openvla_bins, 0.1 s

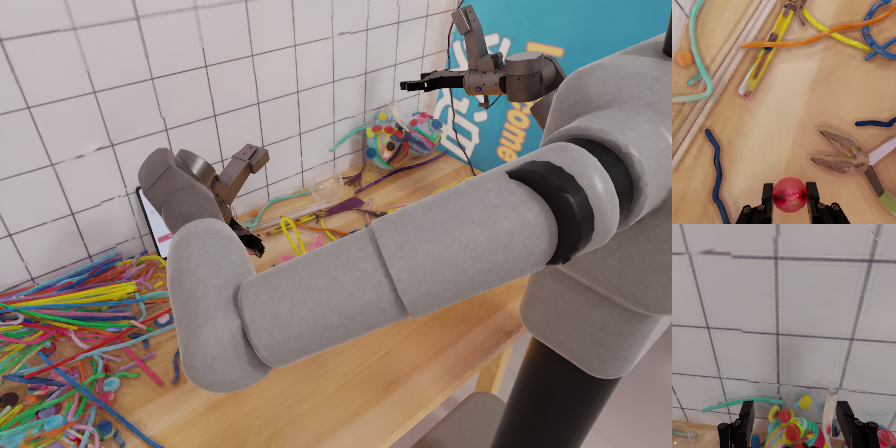R 181 -325 1082, -70 -17 70, 69 -43 58, 70. L -162 48 914, 26 41 87, 86 31 -40, 28. Camera 645, 0 -80 -60

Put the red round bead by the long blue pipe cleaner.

128 128 128 128 128 128 255 129 128 128 128 128 127 70
